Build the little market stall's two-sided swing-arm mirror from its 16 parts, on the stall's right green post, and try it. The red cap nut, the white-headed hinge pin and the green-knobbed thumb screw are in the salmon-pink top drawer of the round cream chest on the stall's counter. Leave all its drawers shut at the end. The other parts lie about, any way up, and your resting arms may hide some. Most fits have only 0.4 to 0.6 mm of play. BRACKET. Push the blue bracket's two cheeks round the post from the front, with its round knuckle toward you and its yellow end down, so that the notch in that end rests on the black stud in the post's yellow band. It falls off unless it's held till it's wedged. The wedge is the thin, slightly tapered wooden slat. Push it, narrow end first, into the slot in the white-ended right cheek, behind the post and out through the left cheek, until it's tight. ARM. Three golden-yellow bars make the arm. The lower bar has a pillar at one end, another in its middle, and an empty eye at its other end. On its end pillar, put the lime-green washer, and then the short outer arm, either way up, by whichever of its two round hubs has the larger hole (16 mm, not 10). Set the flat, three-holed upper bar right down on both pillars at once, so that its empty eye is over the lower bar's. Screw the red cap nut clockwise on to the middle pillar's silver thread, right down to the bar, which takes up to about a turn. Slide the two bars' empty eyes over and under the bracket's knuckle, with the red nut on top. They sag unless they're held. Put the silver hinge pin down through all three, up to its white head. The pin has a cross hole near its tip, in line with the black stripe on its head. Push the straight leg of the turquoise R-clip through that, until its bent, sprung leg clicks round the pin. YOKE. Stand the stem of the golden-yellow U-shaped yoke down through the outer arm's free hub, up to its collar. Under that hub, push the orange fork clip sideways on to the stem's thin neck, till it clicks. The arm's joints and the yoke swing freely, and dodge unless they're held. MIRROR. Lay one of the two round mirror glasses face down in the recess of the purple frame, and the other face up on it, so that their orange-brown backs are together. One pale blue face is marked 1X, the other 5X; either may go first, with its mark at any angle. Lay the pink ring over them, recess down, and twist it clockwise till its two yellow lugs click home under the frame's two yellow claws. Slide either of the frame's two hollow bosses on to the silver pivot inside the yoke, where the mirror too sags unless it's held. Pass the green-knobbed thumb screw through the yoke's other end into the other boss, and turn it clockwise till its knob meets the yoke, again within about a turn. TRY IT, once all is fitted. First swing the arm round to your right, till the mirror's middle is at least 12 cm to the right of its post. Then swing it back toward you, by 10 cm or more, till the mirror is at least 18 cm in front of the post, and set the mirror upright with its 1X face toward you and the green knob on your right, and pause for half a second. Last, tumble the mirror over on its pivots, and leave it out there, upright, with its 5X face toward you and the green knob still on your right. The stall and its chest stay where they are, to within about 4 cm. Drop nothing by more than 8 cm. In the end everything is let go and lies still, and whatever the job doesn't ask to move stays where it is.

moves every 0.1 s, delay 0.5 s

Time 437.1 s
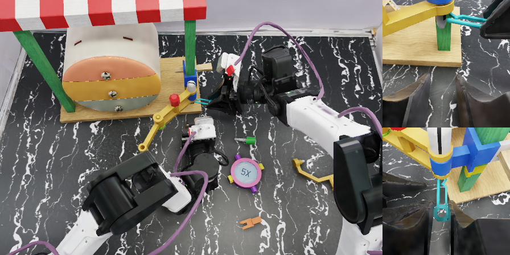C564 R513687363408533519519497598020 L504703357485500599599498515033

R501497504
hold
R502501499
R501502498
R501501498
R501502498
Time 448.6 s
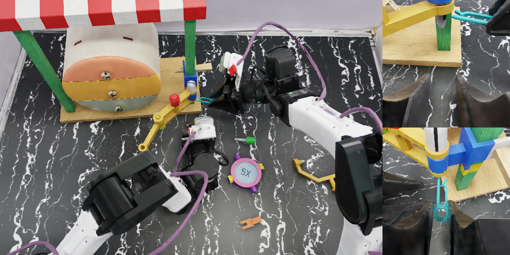C564 R514686364408533520520497598020 L504703357485500599599498515033

R499499503
R499500503
R499500503
R500502502
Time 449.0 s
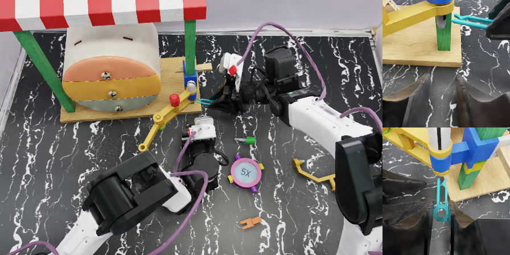C564 R514686363408533519519497598020 L504703357485500599599498515033

R500503501
R500504500
R500504500
R500503500
hold
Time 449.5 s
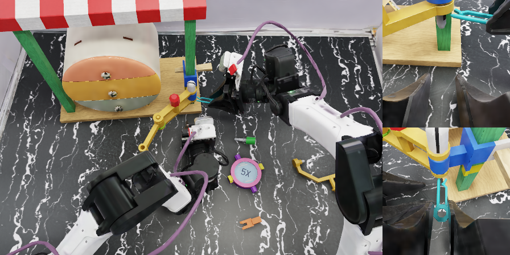C564 R513685364408533519519496598020 L504703357485500599599498515033

hold
hold
R499500501
R498500501
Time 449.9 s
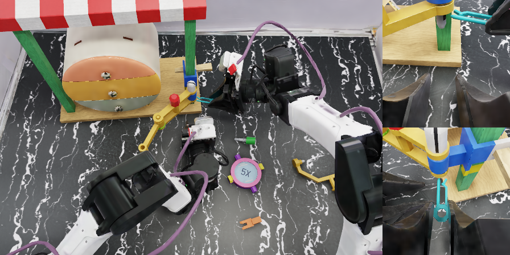C564 R513686364408533519519497598020 L504703357485500599599498515033

R497500502
R496500503
R496499503
R497497503
R498496502
R498496503
R498496502
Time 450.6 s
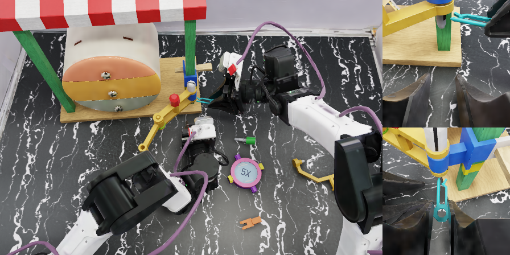C564 R513687364408533519519498598020 L504703357485500599599498515033

R499497502
R499498501
hold
hold
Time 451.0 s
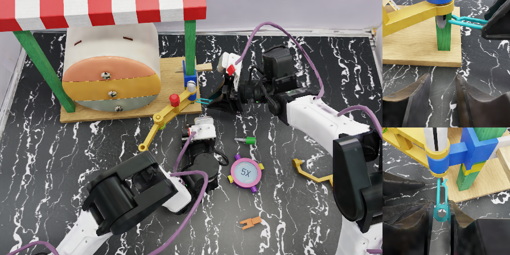C564 R513687364408533519519498598020 L504703357485500599599498515033

R499498501
R498497501
R496497501
R495497501
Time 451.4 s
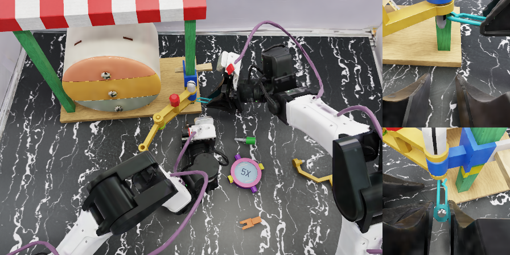C564 R513687365408533519519497598020 L504703357485500599599498515033

R497499501
R497499501
R497499501
R497498501
R497499501
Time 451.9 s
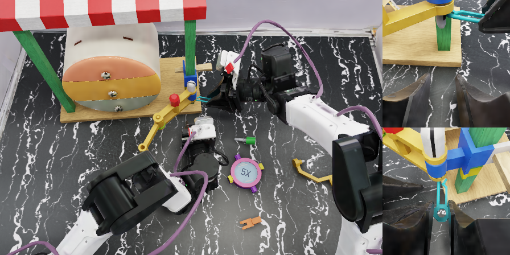C564 R512686365408533519520497598020 L504703357485500599599498515033

R497499501
R497499501
R497499501
R497499501
R498499501
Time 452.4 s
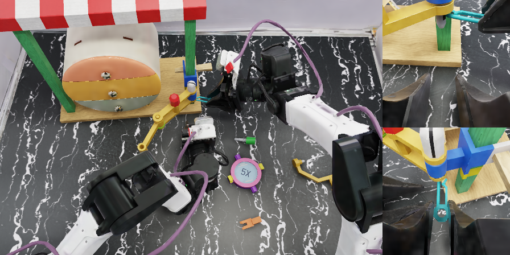C564 R512686365408533520520498598020 L504703357485500599599498515033

R498499501
R498499500
R498499499
R498499499
R498499498
R498499498
R498499498
R498499498
R498499498
R498499498
R498499498
R499499498
R498499498
R499500497
R499499496
R499500496
R500500495
R500500496
R500500496
R500500496
R500500495
R500500496
R505500497
R506500496
R506500496
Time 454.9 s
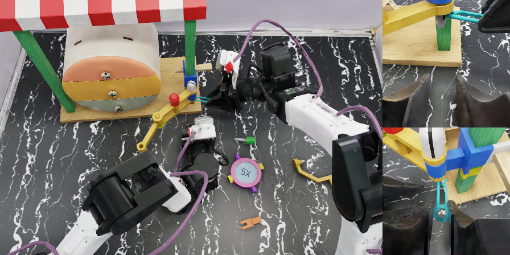C564 R512686365408533519520498598020 L504703357485500599599498515033

R506500496
R504500496497499500490
R502501495497498500490
R502501495497498500490
